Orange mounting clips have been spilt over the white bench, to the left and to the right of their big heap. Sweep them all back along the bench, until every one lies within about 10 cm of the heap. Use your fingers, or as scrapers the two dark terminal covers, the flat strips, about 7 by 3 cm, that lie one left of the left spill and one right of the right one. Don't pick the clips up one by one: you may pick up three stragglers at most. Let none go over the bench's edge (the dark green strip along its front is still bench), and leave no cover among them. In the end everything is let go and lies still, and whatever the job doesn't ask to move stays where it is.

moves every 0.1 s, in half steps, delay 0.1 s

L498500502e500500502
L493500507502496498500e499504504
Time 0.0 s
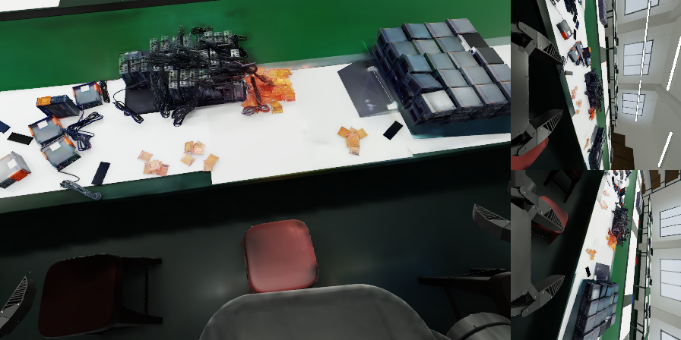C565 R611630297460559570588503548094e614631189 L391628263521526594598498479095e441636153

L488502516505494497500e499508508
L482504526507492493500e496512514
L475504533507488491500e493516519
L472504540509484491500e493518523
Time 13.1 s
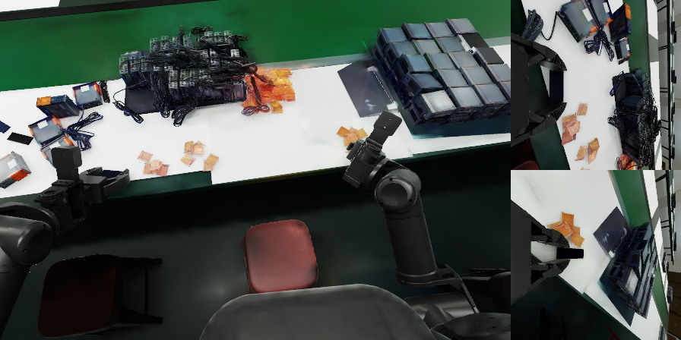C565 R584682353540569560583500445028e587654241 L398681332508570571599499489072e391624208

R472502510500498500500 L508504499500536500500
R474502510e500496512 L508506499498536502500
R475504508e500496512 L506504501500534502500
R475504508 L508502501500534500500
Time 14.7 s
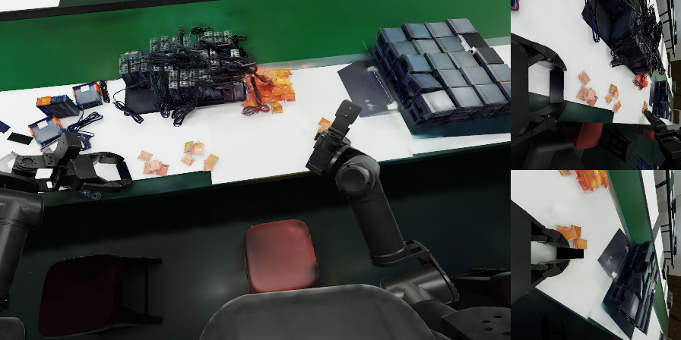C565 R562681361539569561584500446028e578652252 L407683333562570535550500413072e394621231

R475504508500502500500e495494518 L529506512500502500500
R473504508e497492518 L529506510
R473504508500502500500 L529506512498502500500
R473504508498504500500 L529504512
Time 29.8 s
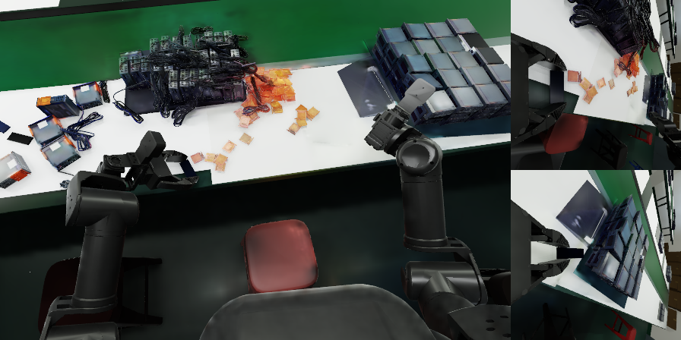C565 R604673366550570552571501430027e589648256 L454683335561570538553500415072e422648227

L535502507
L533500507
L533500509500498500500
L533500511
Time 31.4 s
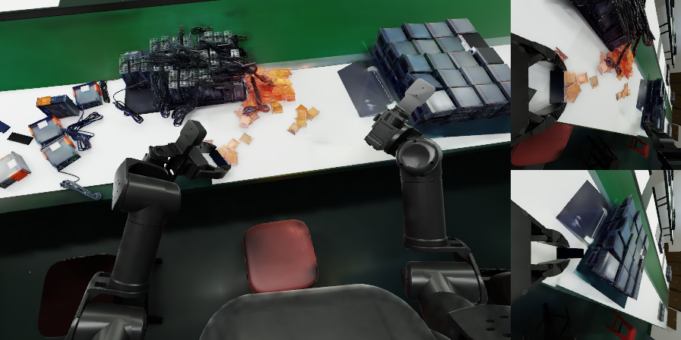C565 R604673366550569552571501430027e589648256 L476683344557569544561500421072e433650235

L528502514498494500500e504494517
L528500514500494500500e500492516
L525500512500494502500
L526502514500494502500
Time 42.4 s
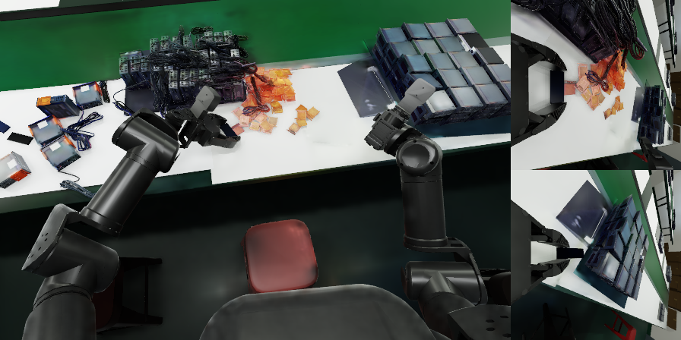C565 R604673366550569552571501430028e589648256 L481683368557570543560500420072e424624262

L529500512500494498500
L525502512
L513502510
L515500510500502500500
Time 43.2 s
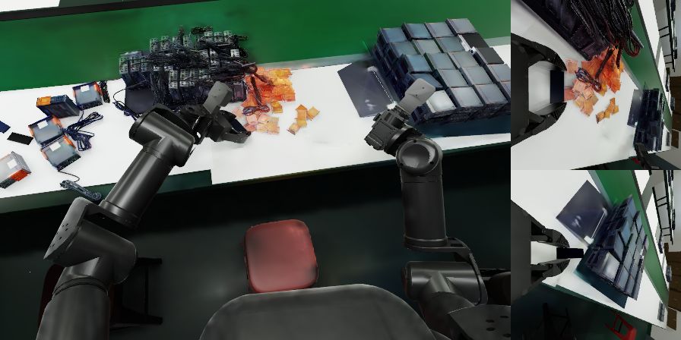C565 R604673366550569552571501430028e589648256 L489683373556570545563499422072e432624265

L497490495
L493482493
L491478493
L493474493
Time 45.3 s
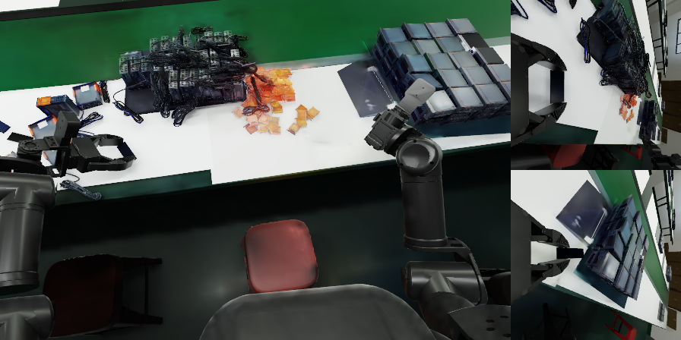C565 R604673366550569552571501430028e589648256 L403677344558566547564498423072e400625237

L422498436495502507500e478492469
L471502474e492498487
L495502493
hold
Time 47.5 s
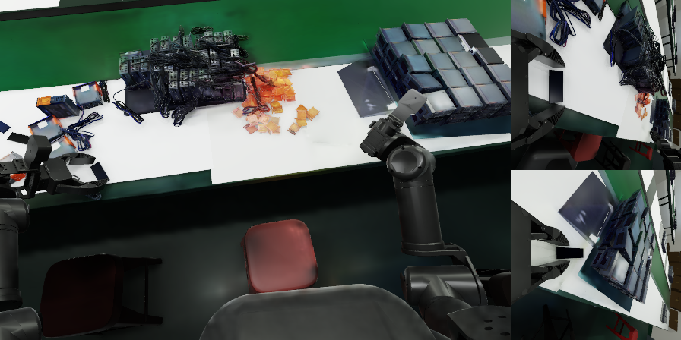C565 R605681366550569552571500430037e589649254 L389683333556570545563499422084e397625232

R500500500500500500511 L500484500
R500490500500500500508 L496484497
R498480498500500500505 L497482495
R498472498500500500513 L493478495500500500506
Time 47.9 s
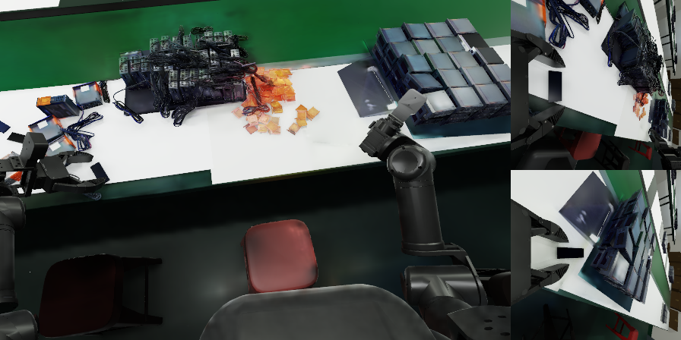C565 R604681366550570551572500430050e589649254 L388680333556570545563499422084e397624231

R496474497500500500511 L491480493500500500506
R495476495502500500522 L491480493500500500509
R491476493502500500517 L491480493500500500506
R493484493500500500529 L494488497
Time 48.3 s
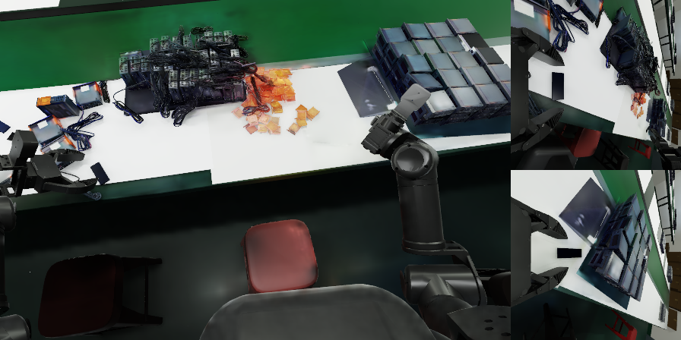C565 R603676365550570551572500430069e589648255 L386675331556570545563499422091e395623230

R496492497500500500522
R498496498500500500515
R498494498500500500506
R498494498
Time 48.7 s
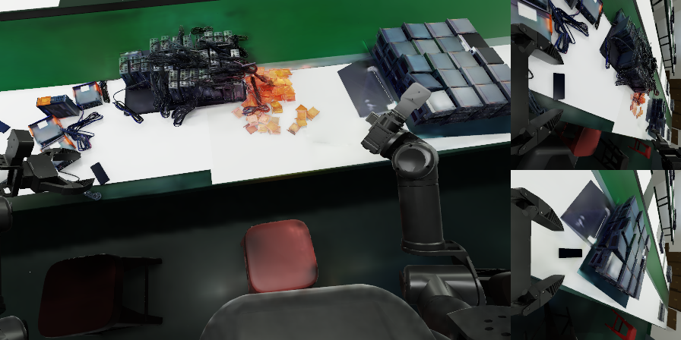C565 R603674364550570551572500430094e588649254 L386674331556570545563499422094e394623229

R498494498
R496494497
R496494497
R498496498
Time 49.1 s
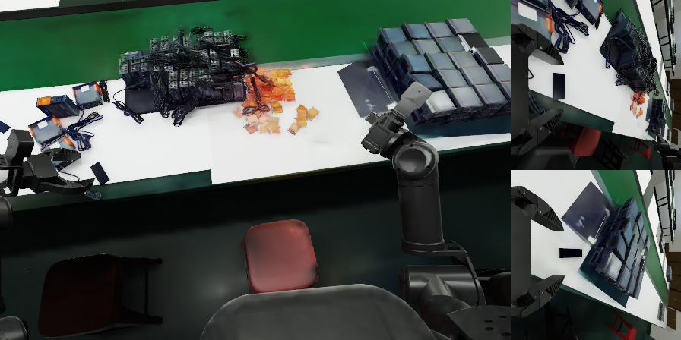C565 R602673364550570551572500430095e588649254 L386674331556570545563499422094e394623229

hold
hold
hold
hold
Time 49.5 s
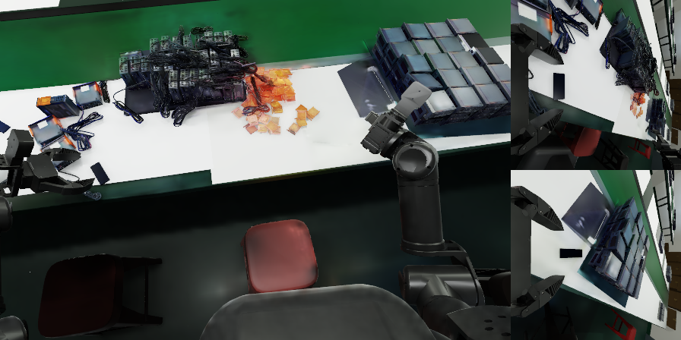C565 R602673364550570551572500430095e588649254 L386674331556570545563499422094e394623229

hold
hold
hold
hold
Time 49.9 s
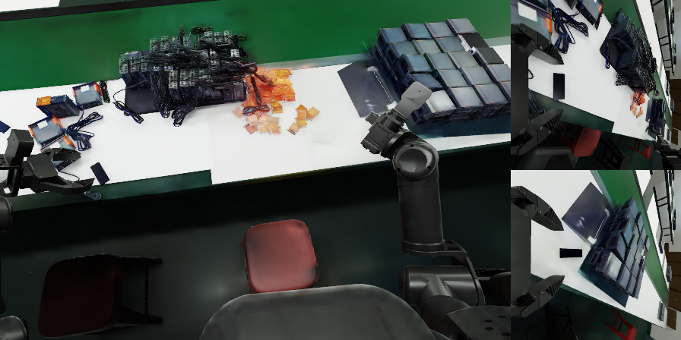C565 R602673364550570551572500430095e588649254 L386674331556570545563499422094e394622229

hold
hold
hold
hold
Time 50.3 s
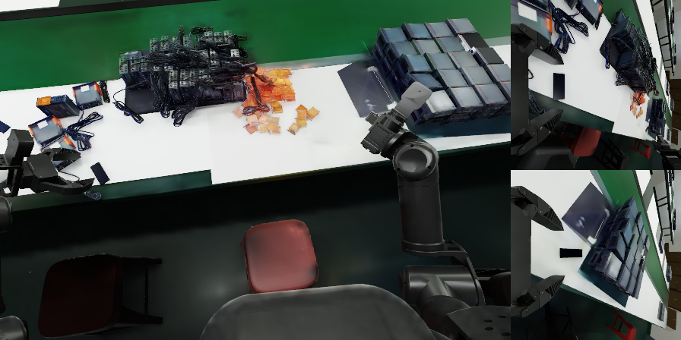C565 R602673364550570551572500430095e588649254 L386674331556570545563499422094e394622229

hold
hold
hold
hold
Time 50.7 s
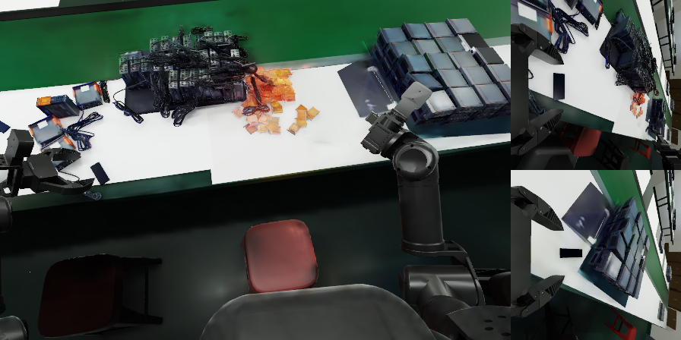C565 R602673364550570551572500430095e588649254 L386674331556570545563499422094e394622229

done
